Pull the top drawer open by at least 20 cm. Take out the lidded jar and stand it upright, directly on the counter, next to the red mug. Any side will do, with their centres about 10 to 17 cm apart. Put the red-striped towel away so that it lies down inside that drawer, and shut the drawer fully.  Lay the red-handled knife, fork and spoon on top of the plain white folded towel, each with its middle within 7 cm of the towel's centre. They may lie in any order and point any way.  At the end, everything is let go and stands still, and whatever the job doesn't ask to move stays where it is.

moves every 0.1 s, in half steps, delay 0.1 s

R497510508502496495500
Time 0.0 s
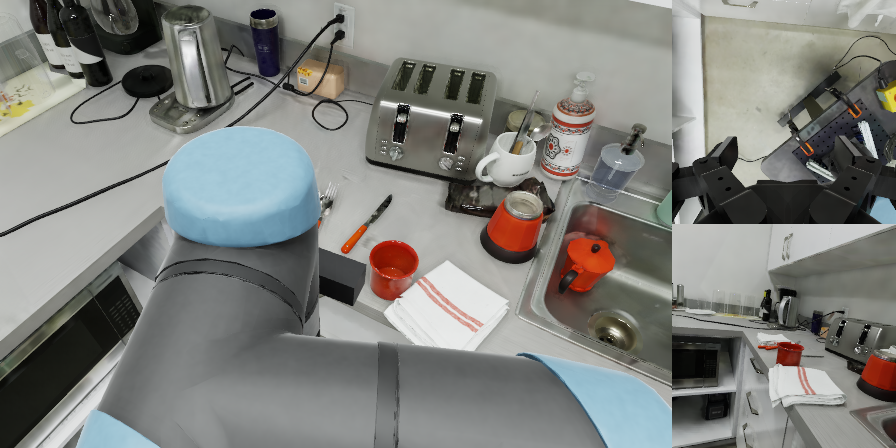C547 R487612299500600501592500460085

R495520518503492492500
R488546541509480481494
R482566557512472473494
R474594578517460459490
R472604588517456455495
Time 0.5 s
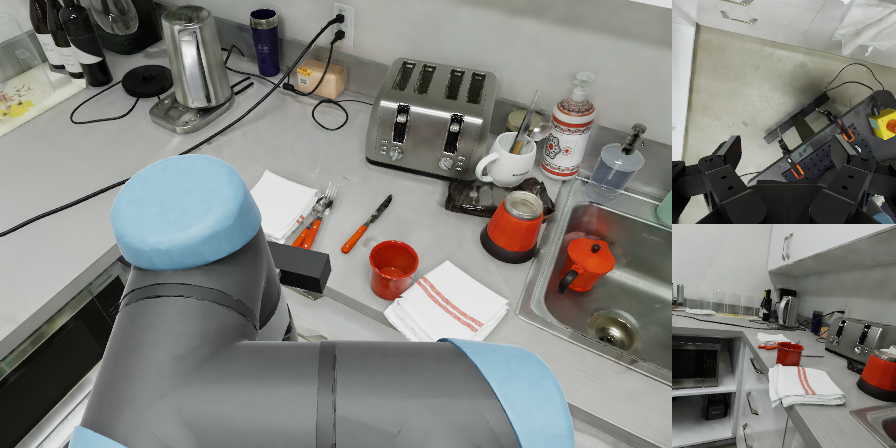C547 R485622309515598510596488475078

R468614594517452450489
R468612594518452452494
R468612594520452451489
R468612594520452451495
R468612594519452450489
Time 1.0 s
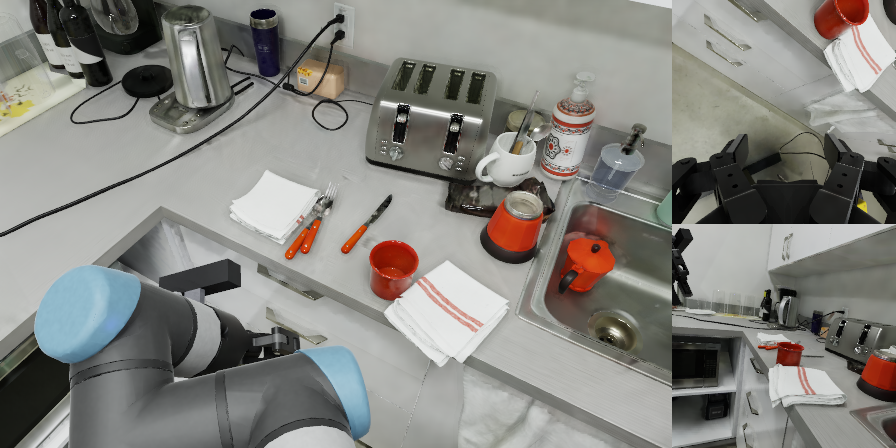C547 R477646332542583537588453505062

R467612592517452450494
R467612592517452450489
R467614592518452452494
R467614592520454451489
R467614592519454450494
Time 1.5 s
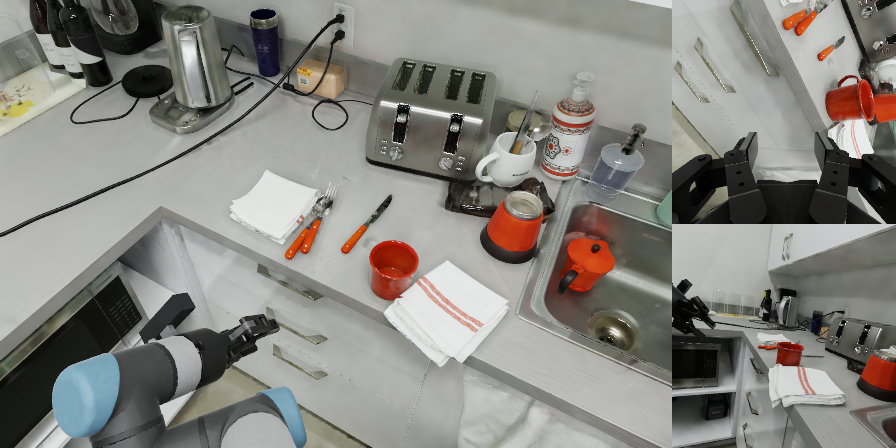C547 R470671354550556566558422523051

R464612591519454450489
R465612593517452450495
R469600582515458456491
R474590573515462460500
R481562550510474474495
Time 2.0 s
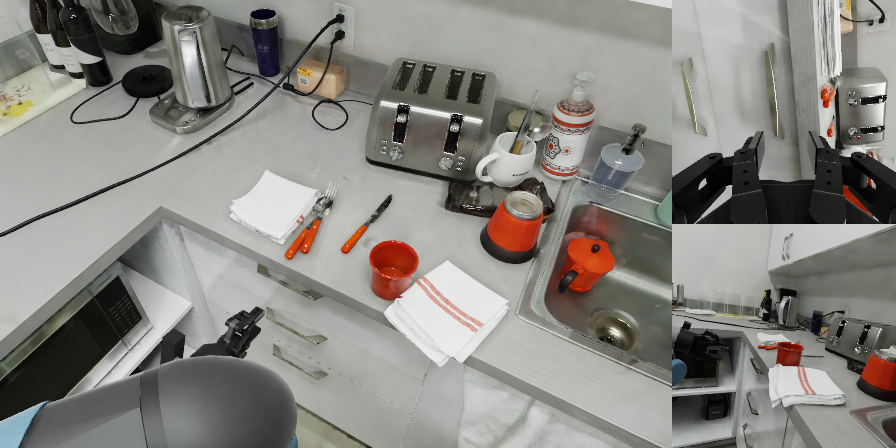C547 R462693375538528588517404523035

R489546534505482482500
R496522515500494491500
R501514506
R502506499
R501506497
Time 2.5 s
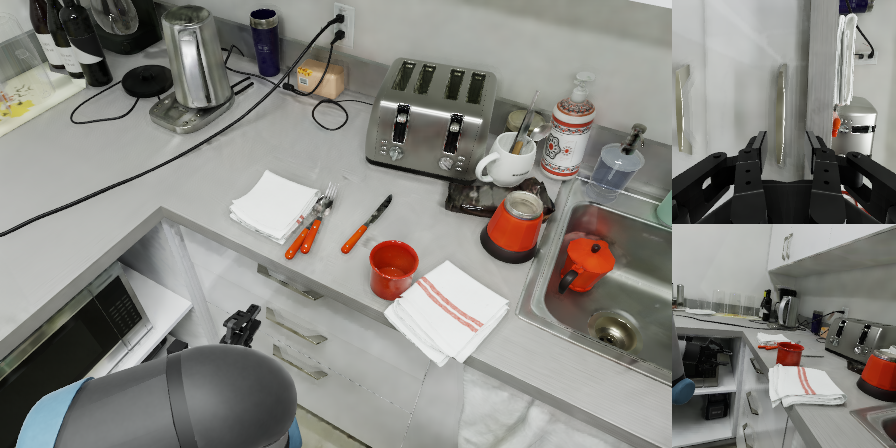C547 R460698379533522592508402521034

R501506497
R502504499
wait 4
R506506513
R512508525
R526518563
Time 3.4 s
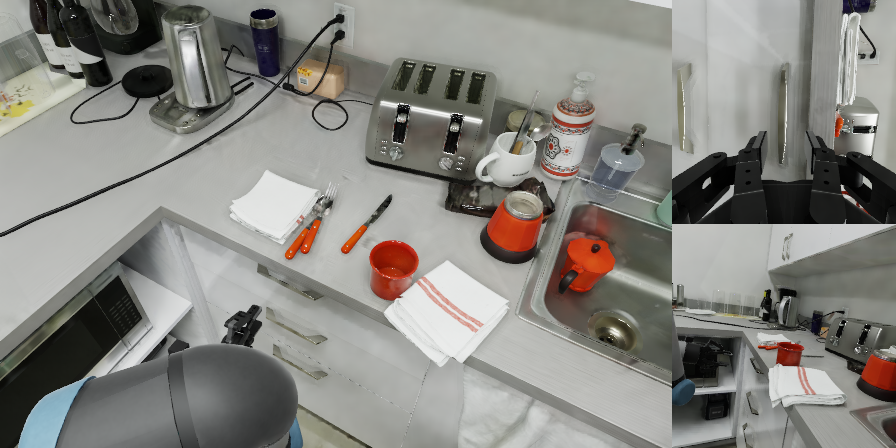C547 R461700381534523591507403521034

R538524588
R541528595
R535524583
R526516561
R520512548
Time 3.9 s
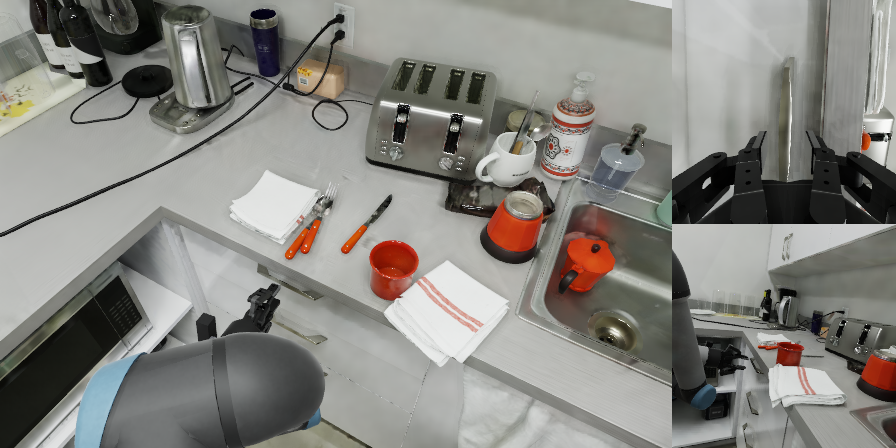C547 R469705400534523591507403521034

R513508534
R512506532
R506502519
R502500510
hold
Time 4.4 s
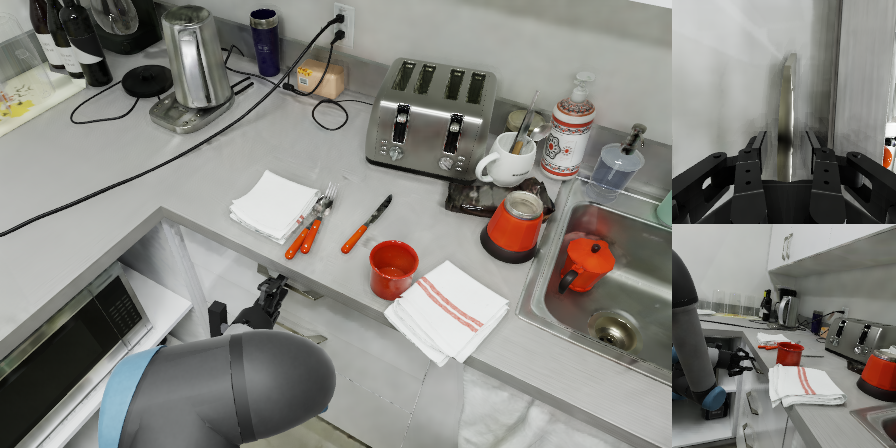C547 R471706404534523591507403522034

hold
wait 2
R500500500500500500466
R500500500500500500466
R500500500500500500467
R500500500500500500483
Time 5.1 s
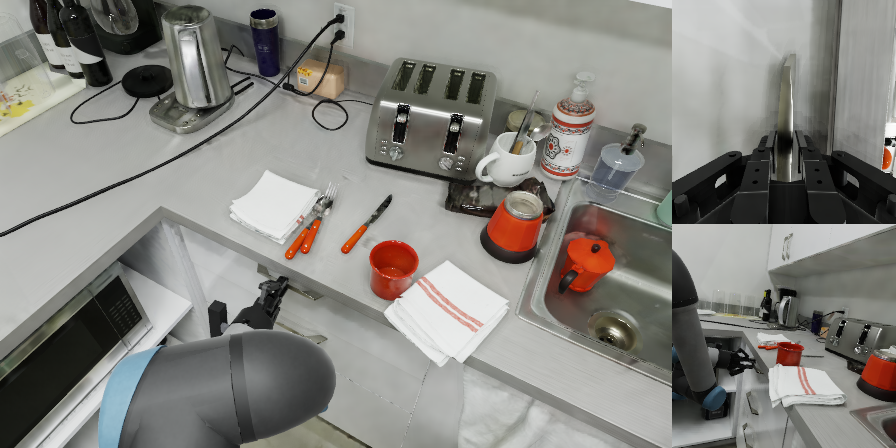C547 R471706404533523592507403521014

R501500497501500502486
R501500497500500500486
R500500496500500500486
hold
hold
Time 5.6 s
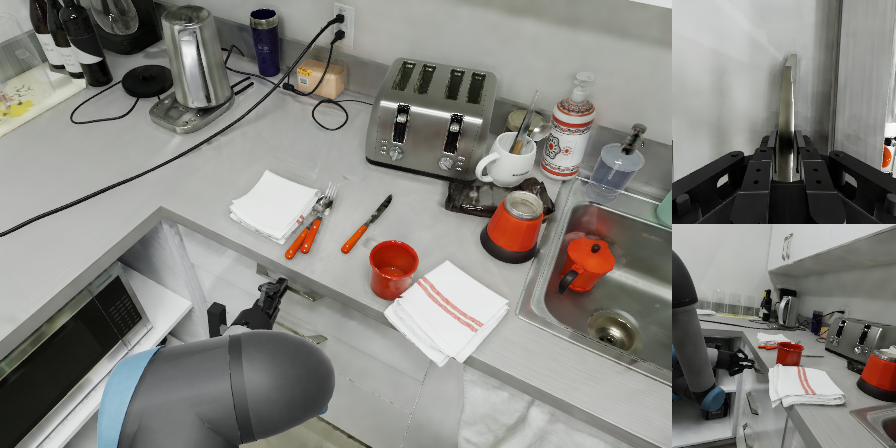C547 R471706404533522592508403521014

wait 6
R498500490
R493500484
R482500460
R472500443
R457500414
R450500400
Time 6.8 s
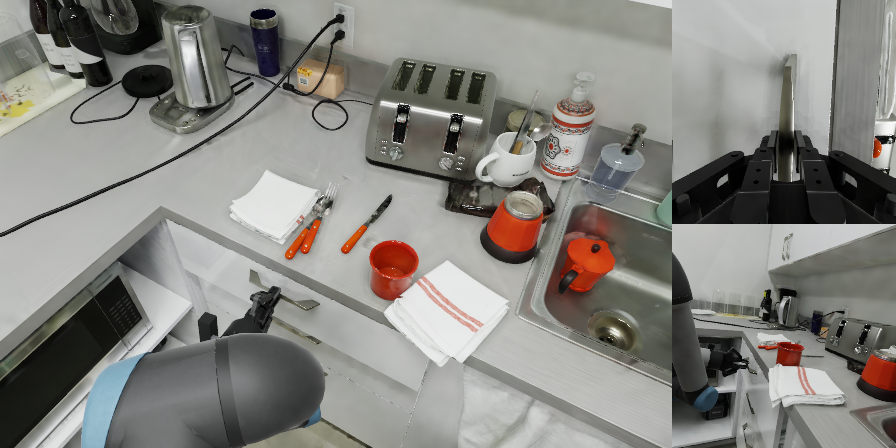C547 R466706395533522592508403521014

R443500385
R442498382
R443498379
R443498379
R444498378
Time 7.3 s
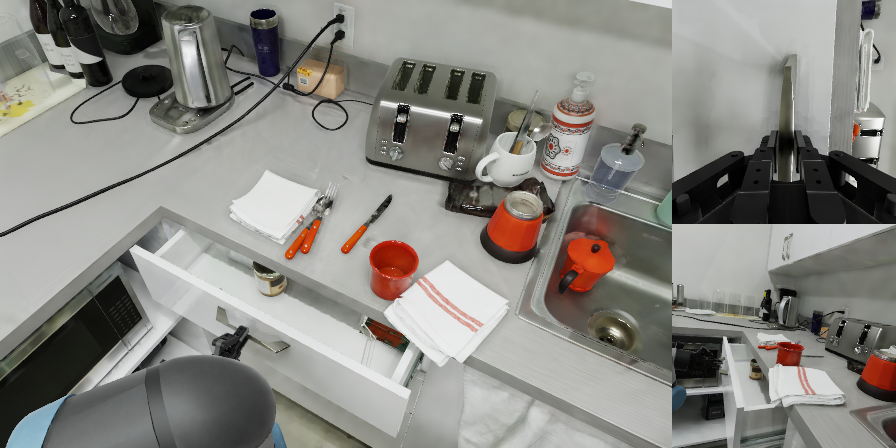C547 R451707368532523592508403521014

R446498377
R447498379
R449498378
R451498382
R454498385
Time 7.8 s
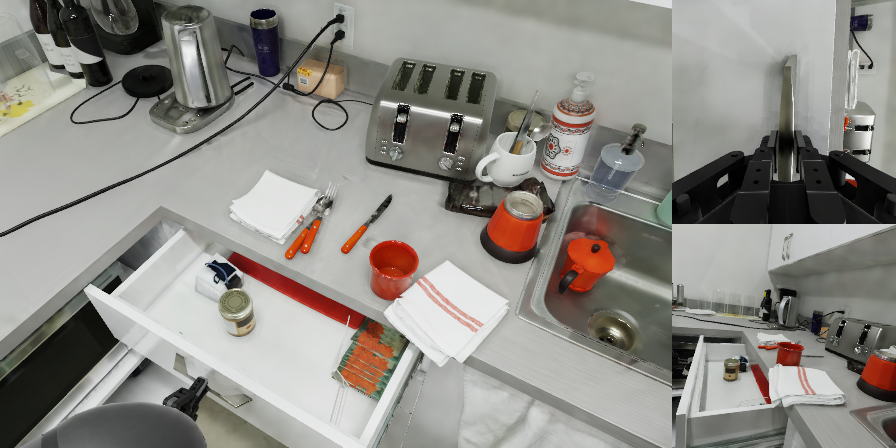C547 R436707342532523592508403521014

R464498402
R473498418
R489498446
R498498461
R509498481
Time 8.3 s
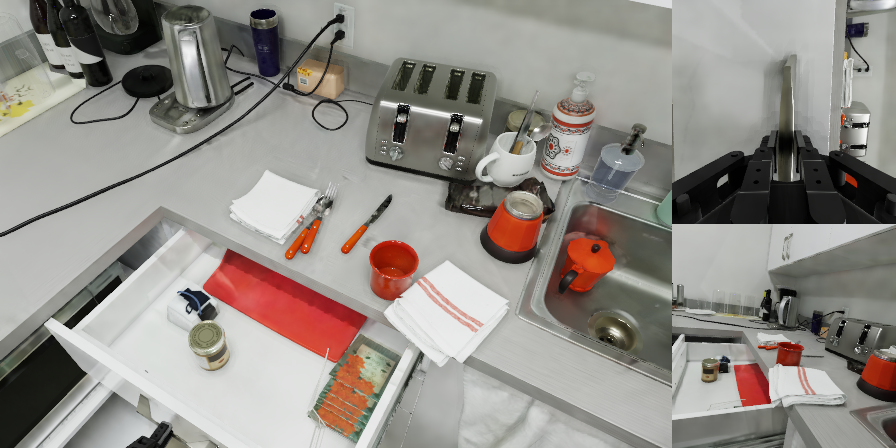C547 R427707326532523592508403522014

R512498488
R517498494
R500500500500500500490
hold
R502498499
R495494504
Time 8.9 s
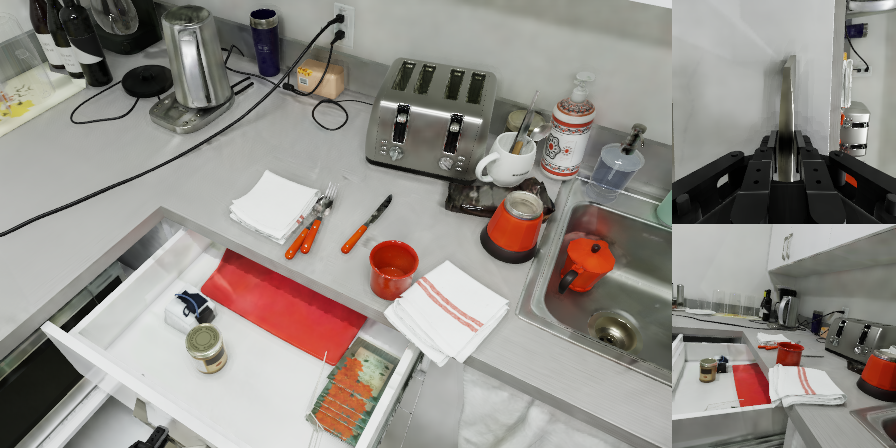C547 R426707325532523592509403521014

R505494498
R513494490
R505488496
R511488504
R502490510
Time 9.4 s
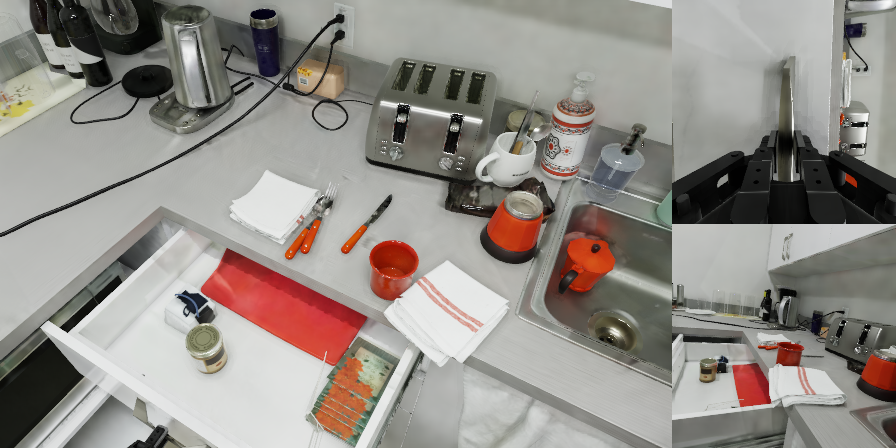C547 R426707325532522592509403521015

R508484507497500499485
R510490507497500497486
R507492506497500499486
R508486503500500500485
R501484506
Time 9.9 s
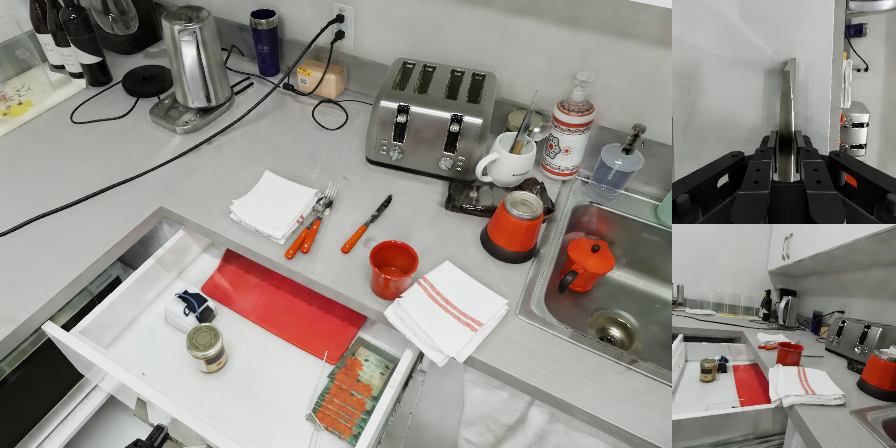C547 R426707326531523592509403521014

R499484507
R501480506
R501482506
R500484504
R500478504500500500484
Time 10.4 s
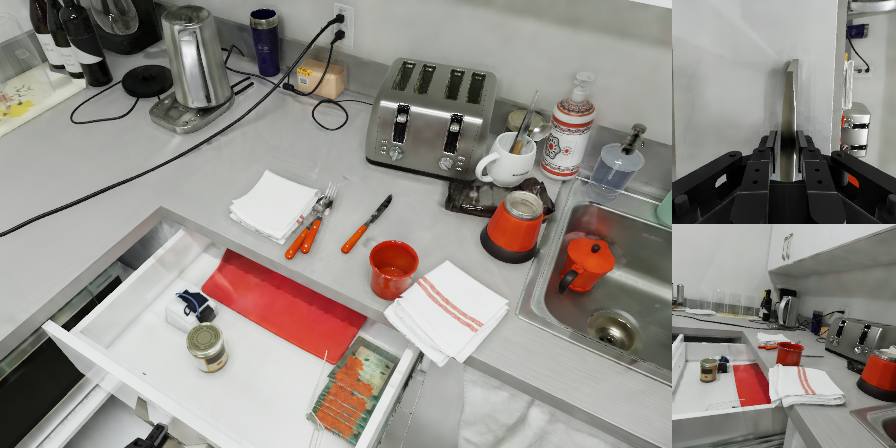C547 R426707326532523592509403521014

R500482504500500500486
R500484504500500500486
R500500500500500500484
R500500500500500500486
R500498500500500500486
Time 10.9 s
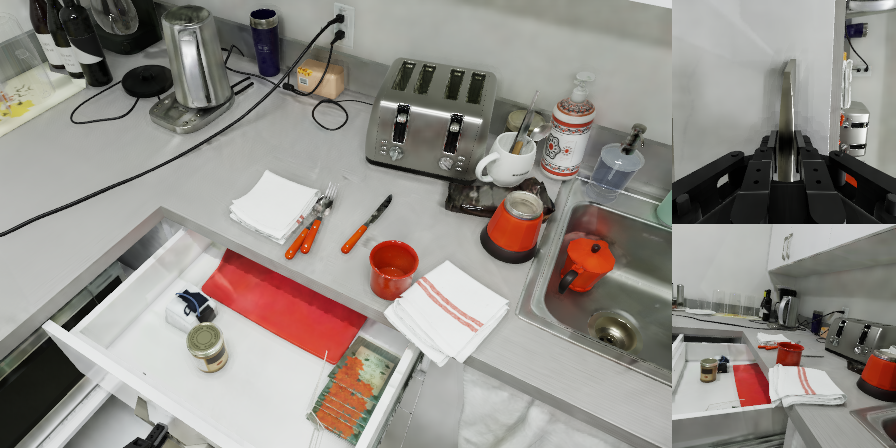C547 R426707326532523592509403521014

R500498500500500500486
R499496498
R499496498
R499496498
R500496500
R500496500
R500496500
R500496500
R500496500
R500496500
R500496500
R500496500500500500524
R500496500500500500524
R495494489496498502526
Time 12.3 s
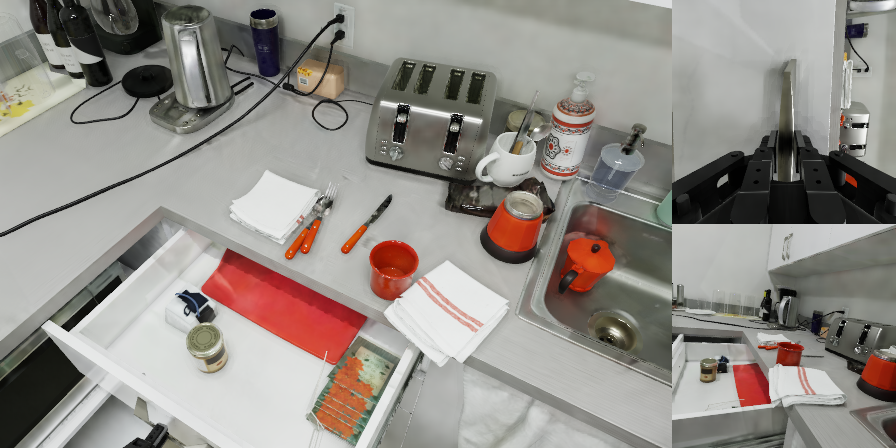C547 R426707326532523592508403522024

R492492477491496504515
R485470463476496509508
R483452457464496512505
R486408474454502519511
R490384493451506522507
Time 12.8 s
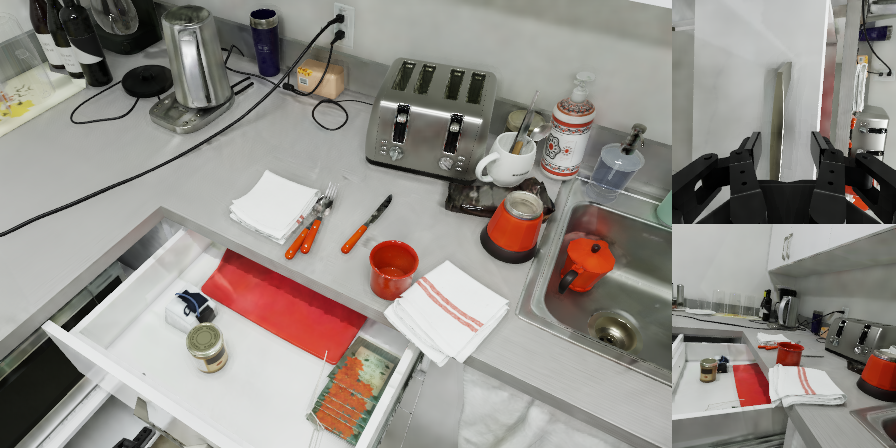C547 R423698319528543586513410541045

R502382532444510528514
R508406556438512528509
R517458595438512528515
R520492616440512527507
R526524633445510525513
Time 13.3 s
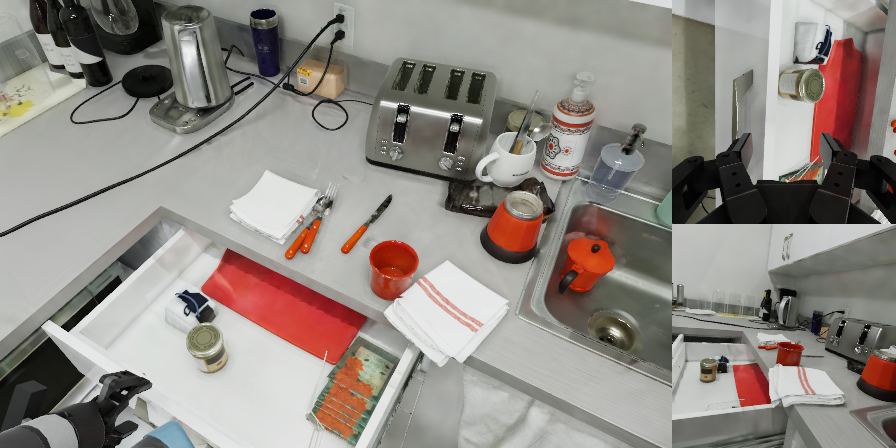C547 R425681333520582554534443574066

R526528633445510525507
R527534633447510524512
R527536631447510524506
R523532617452508520510
R520530603457508517505
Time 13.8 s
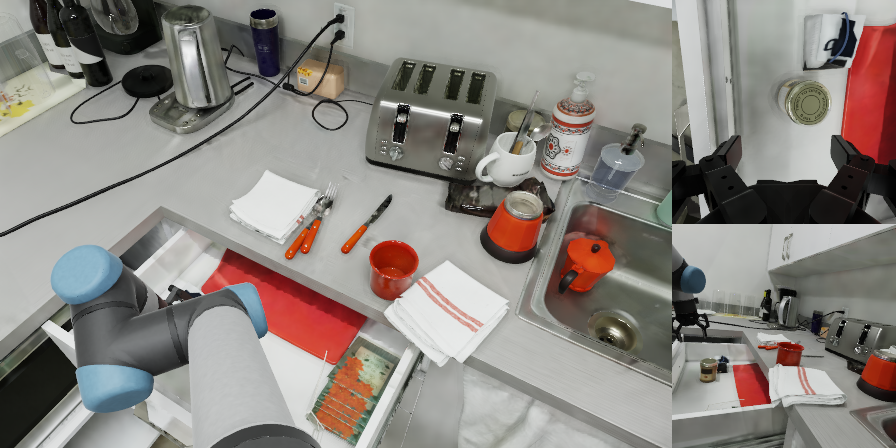C547 R431687363506599515547484587079

R514524569472506511506
R511518548482504508500
R504512518491502504500
R502510510
R500508500
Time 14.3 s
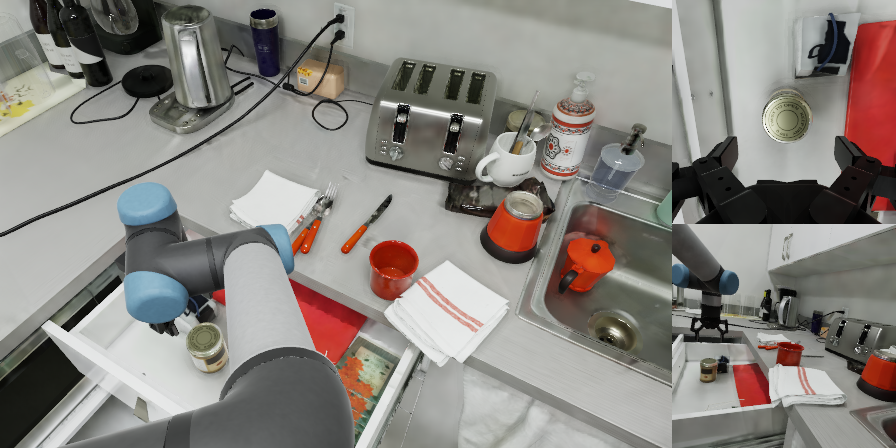C547 R432689373500600500550500586085

R501508502
R501508502
R501508502
R501504502
hold
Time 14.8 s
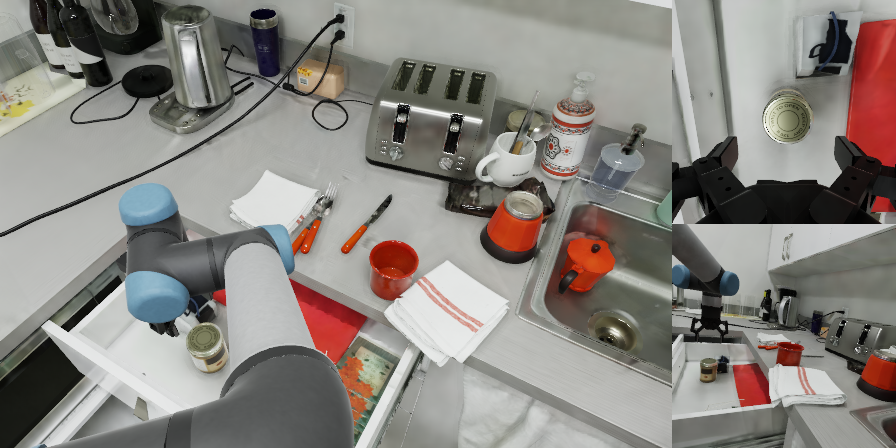C547 R432690373500600500550500586085

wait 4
R500512500
R502522499
R503552501500498500500
R505572502
R505586502500496500500
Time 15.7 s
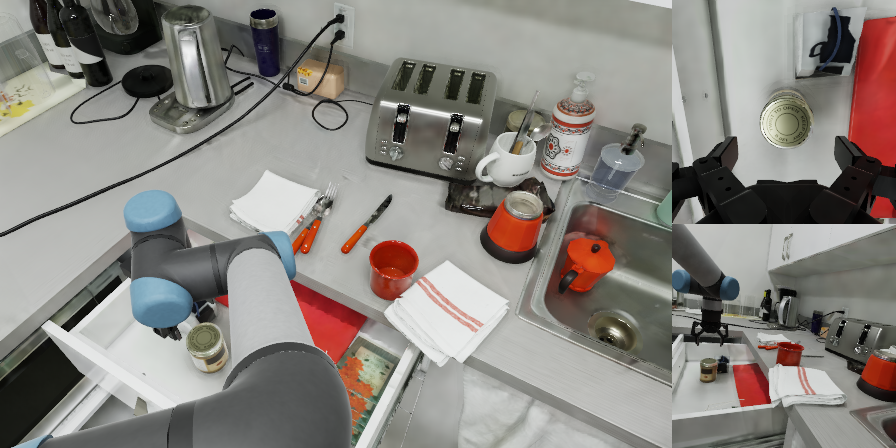C547 R433697373500600500550500587085

R505584502
R503572501
R502562499
R501556497
R501556497
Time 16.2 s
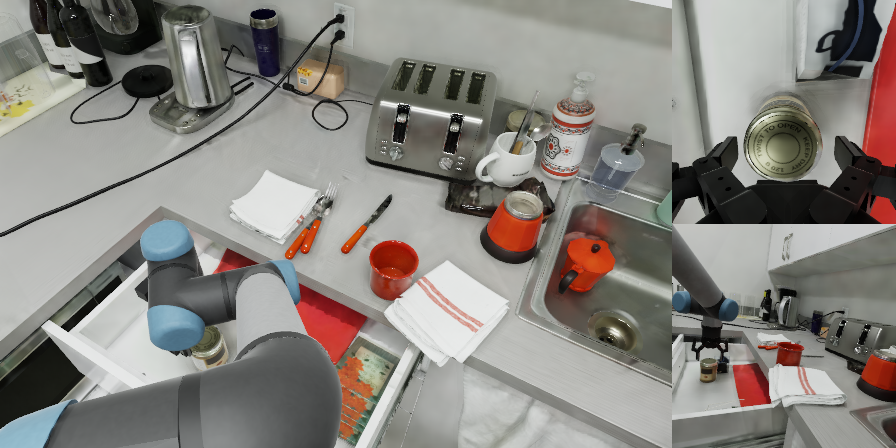C547 R433713374500600500549500587085

R501548497
R501538497
R501522497
R501510497
hold
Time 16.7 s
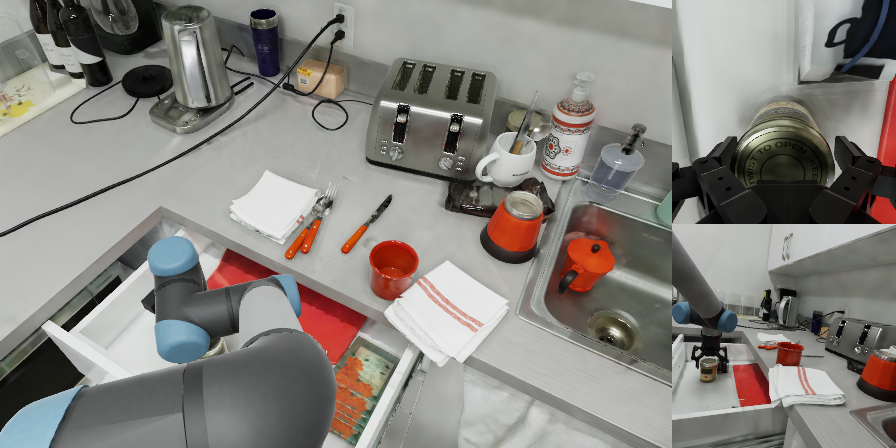C547 R433720374500600500549500587085

hold
hold
hold
hold
R500500500500498500460
R498500501500498500460
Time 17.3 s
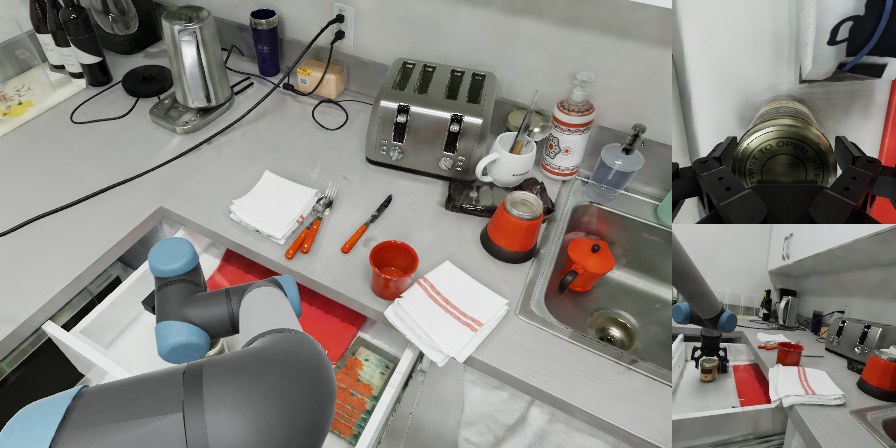C547 R434720373500600500549500587083

R498500501500498500460
R500500500500500500460
R500500500500500500460
R500500500500500500460
R500486500
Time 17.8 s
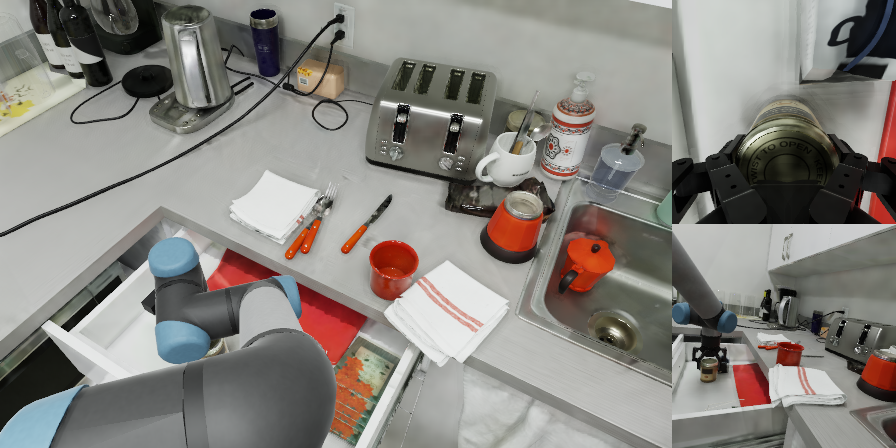C547 R434720373500600500548500588069

R500472500
R498430501
R499398503
R497360503
R497348503
R497336503
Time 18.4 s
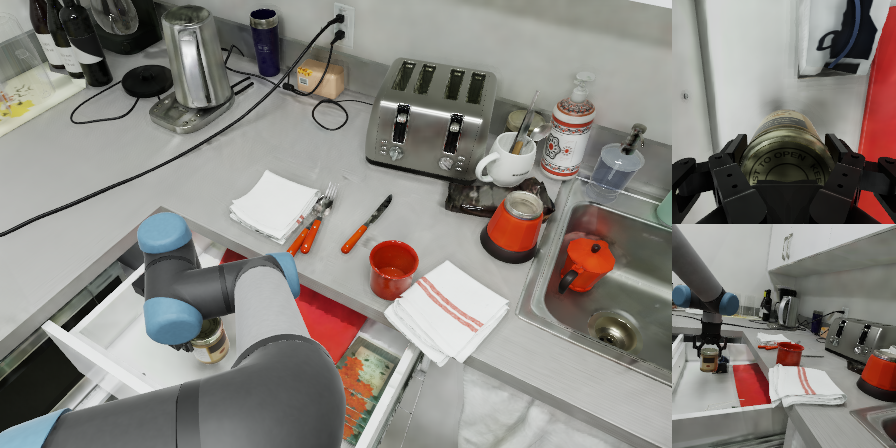C547 R434699373500600499548501588068

R497334503
R505334506
R513336509
R543350522
R567362531
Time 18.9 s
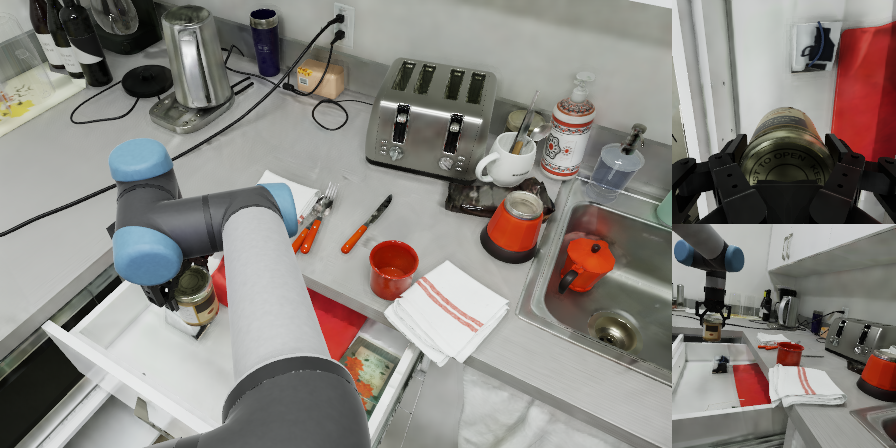C547 R438662375500600499548501588068

R605398547
R623426552
R637462559
R639476560
R640488561
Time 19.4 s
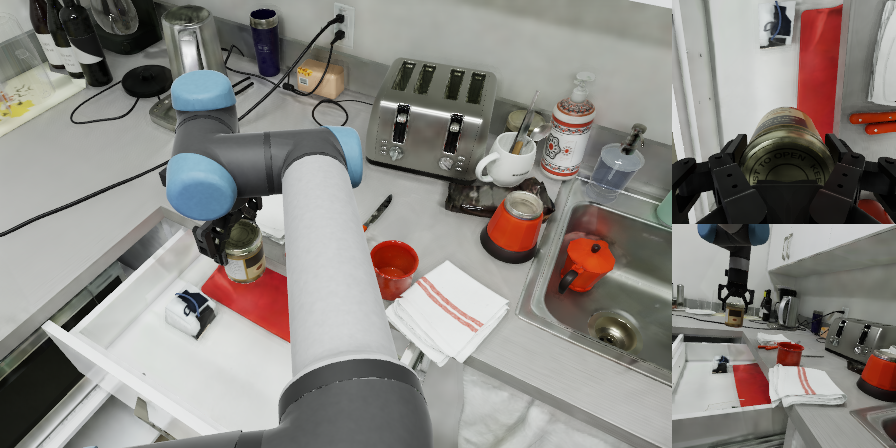C547 R464651386500600499548501588068

R642492561
R639494560
R642496561
R642496561
R642498561
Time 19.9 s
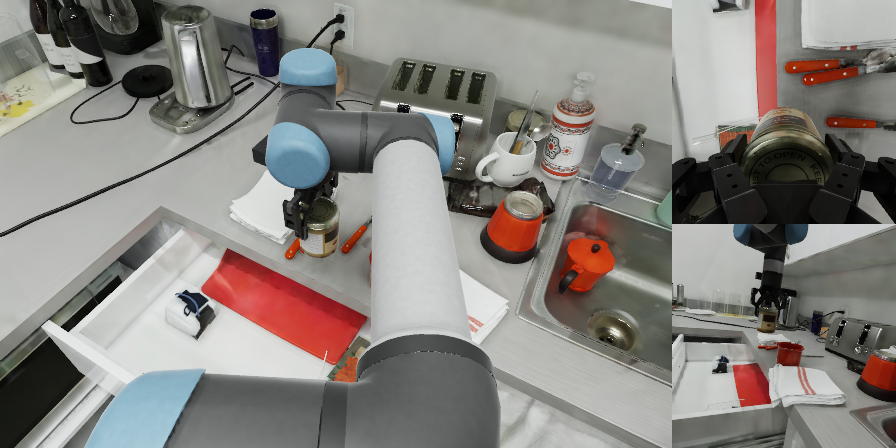C547 R496650400500600500548500588068

R640496561
R640498561
R642498561
R641500559
R625518553
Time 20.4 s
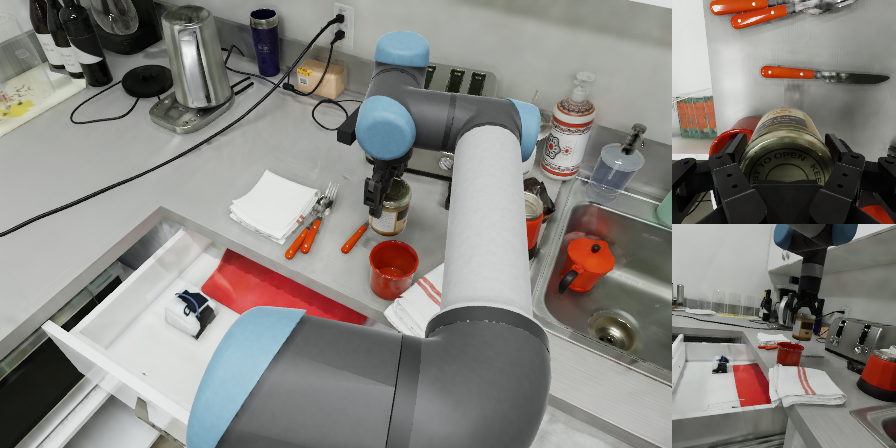C547 R528650414500600500548500588068

R609538547
R566574529
R534592517
R506592504
R503578501
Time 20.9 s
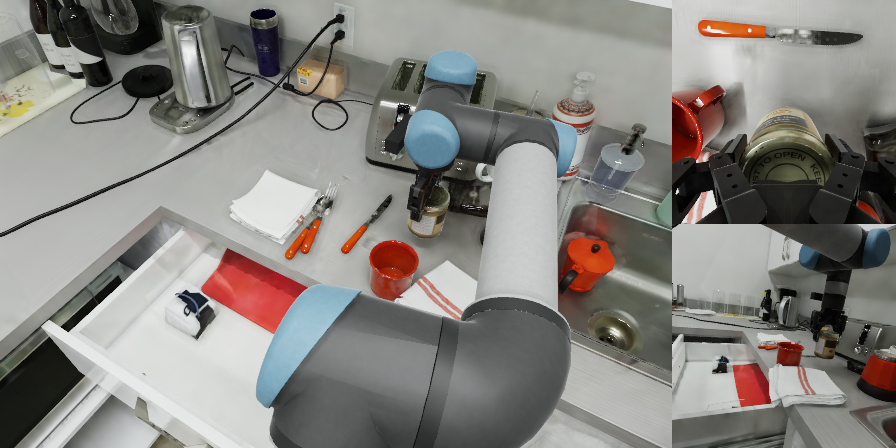C547 R543666420500600500548500588068

R502550499
R502534499
R501520502
R500520500
R500512500
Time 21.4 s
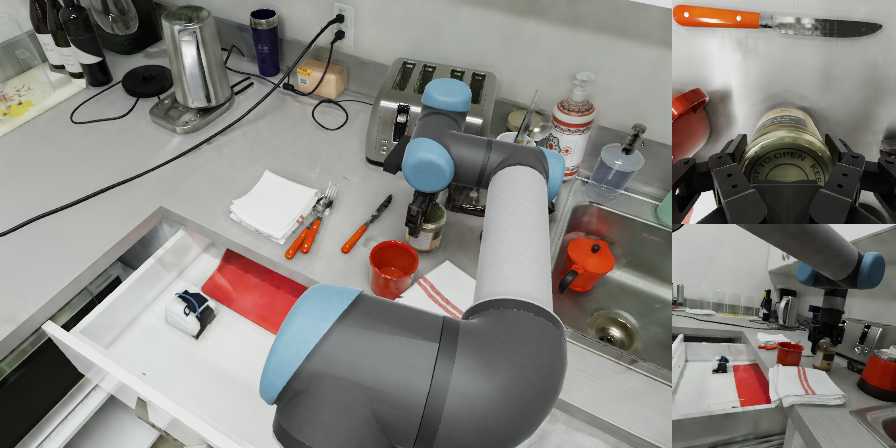C547 R543673420500600500548500588068

R500508500
R500500500
R500500500
R500490500
R500488500
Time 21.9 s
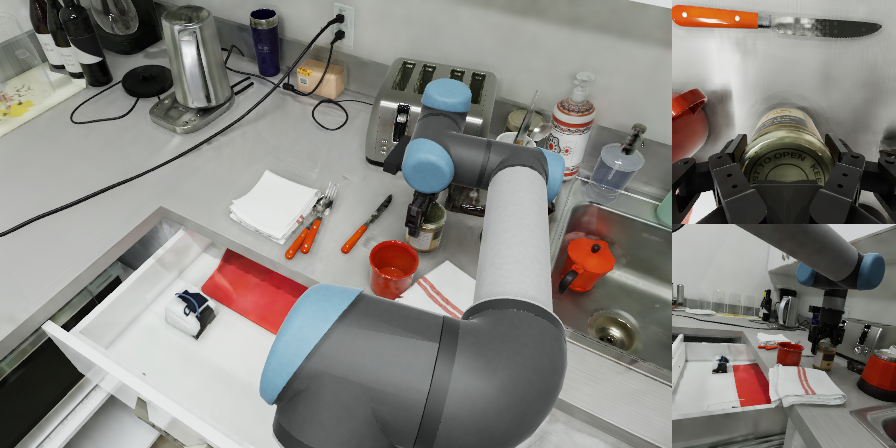C547 R543673420500600500548500588068

R500492500
hold
R500496500
R500496500
R500496500502500499517
R500496500502500499517
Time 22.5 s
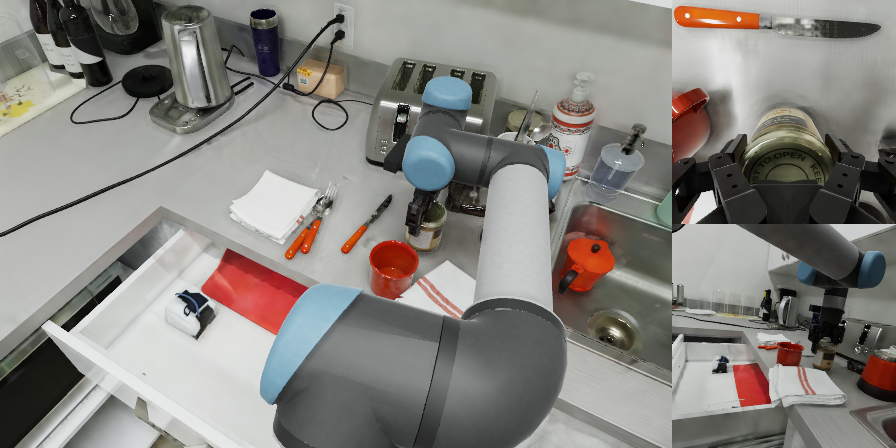C547 R543672420500600500548500588068

R500482500500500500517
R500470500500500500512
R500438500
R500416500
R495402465512502492500
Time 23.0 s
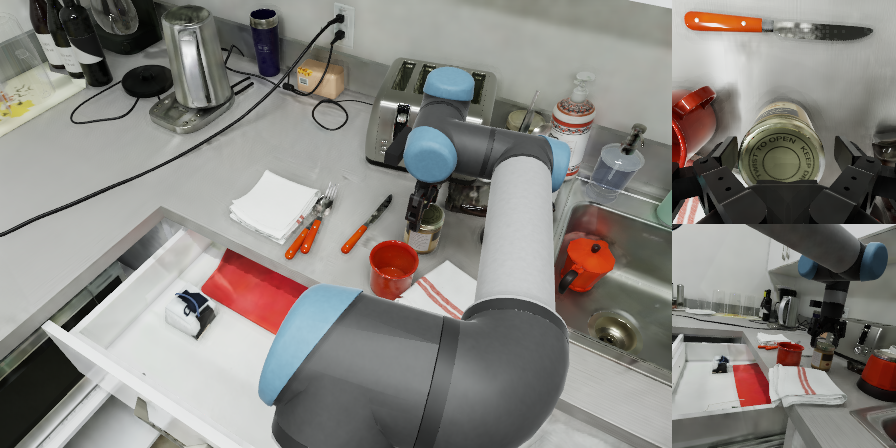C547 R543663420500600500548500588084

R488412426524506485500
R482444383535508475494
R480464373540510471494
R476486361541508470490
R475488362541510470500
